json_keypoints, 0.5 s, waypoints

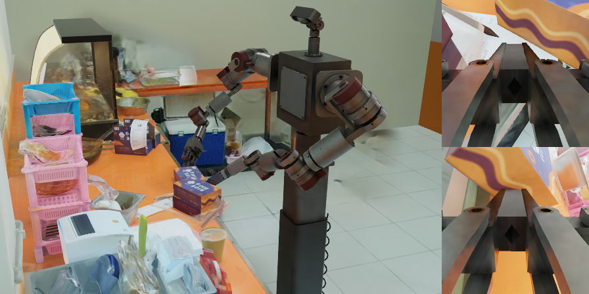R 360 -409 33, 53 78 -34, 57 -2 82, 0. L 372 -172 26, 46 -63 -62, -81 -59 0, 0. Camera 936 1678 932, -32 -88 -34, -94 34 0
{"right": {"points": [296.7, -502.4, 73.6, 354.4, -408.7, 24.7, 365.7, -409.2, 41.2]}, "left": {"points": [316.4, -96.0, 100.7, 363.8, -177.4, 25.7, 380.0, -165.7, 25.8]}}

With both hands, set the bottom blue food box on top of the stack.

{"right": {"points": [296.8, -502.6, 73.5, 354.4, -408.8, 24.6, 365.7, -409.3, 41.1]}, "left": {"points": [317.4, -96.6, 102.2, 364.8, -178.4, 27.6, 381.0, -166.7, 27.8]}}
